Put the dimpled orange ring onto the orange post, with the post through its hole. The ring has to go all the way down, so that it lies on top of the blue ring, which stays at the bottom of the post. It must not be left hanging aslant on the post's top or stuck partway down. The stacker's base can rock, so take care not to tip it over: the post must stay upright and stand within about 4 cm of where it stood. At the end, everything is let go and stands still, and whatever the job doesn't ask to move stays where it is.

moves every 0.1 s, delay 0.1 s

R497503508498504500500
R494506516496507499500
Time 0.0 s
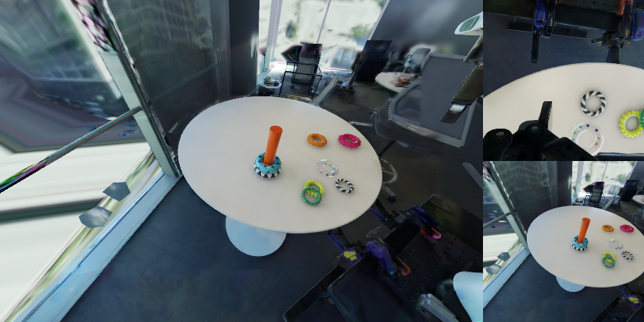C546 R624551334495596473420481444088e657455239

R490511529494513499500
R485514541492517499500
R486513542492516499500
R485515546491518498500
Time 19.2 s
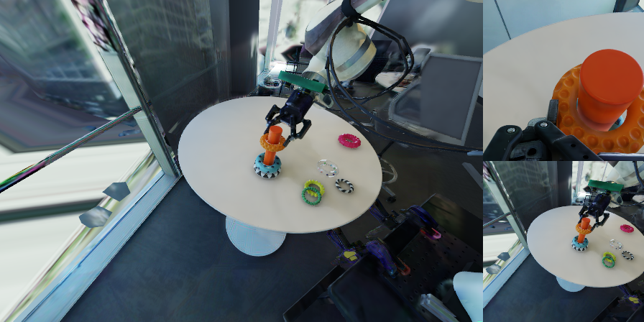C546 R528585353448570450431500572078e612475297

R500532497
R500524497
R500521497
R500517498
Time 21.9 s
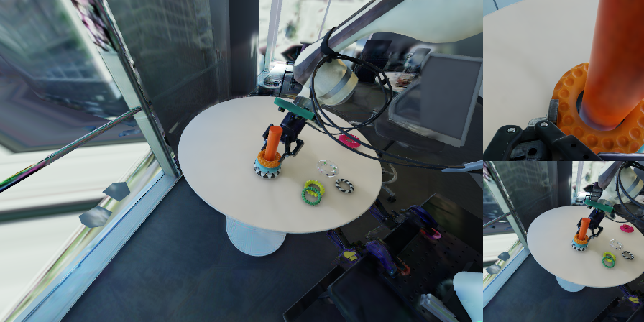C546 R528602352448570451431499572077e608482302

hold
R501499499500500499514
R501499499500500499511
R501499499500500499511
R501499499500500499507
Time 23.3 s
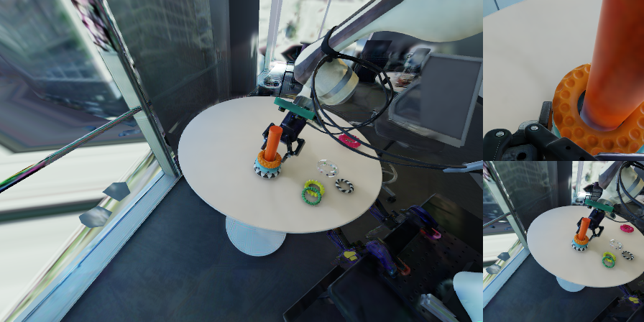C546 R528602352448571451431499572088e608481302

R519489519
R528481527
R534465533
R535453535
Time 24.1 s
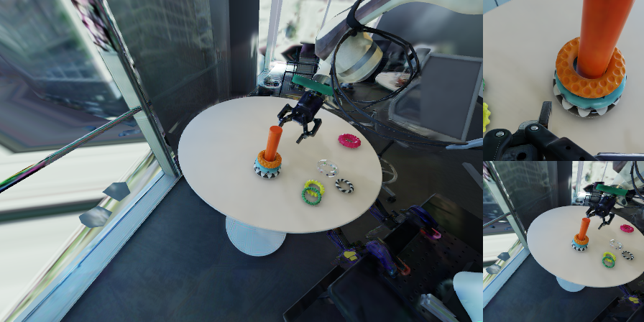C546 R541589364447572454433498574088e615477302

R497501499497498500500
R497501501498498500500
R497502502
R497502504
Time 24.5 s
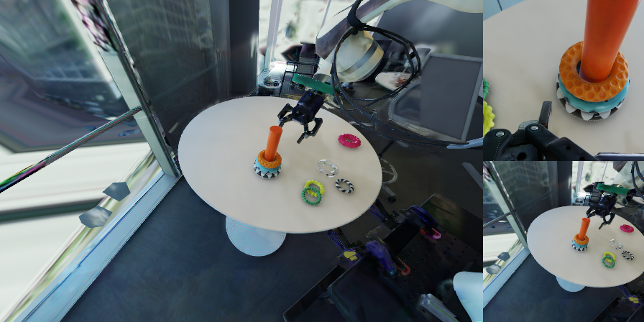C546 R541589363448571453432499573088e615477302

R498503504
R499503503
R500502502
hold
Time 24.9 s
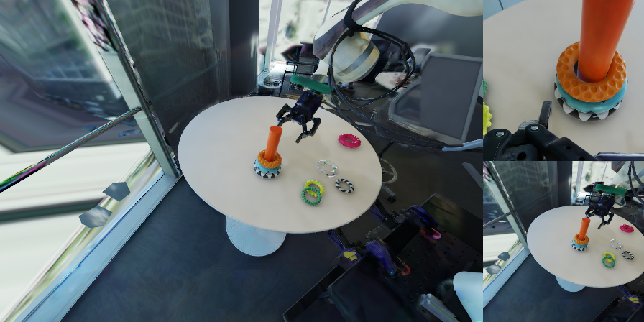C546 R540589364448571452431499573088e614478303

R502499501
R502498500
R501498500
R501498499
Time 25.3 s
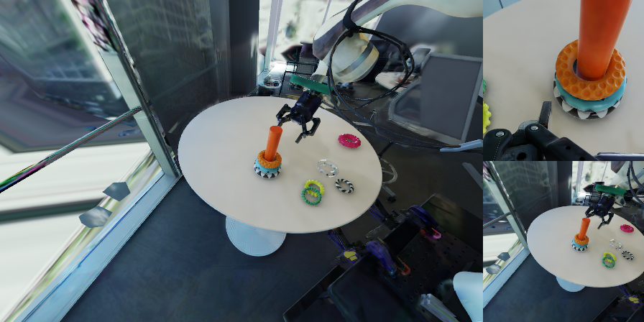C546 R540590365448571452431500573088e614479303

R500499499
R500499498
R500499499
R500499498
R500499498
R500499498
R500499499
R501499499
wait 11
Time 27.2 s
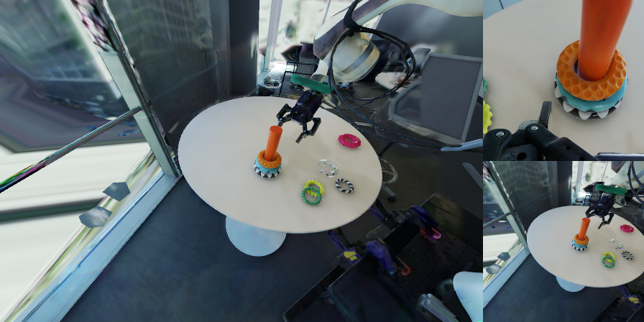C546 R541589364448571452431500573088e614478303

done
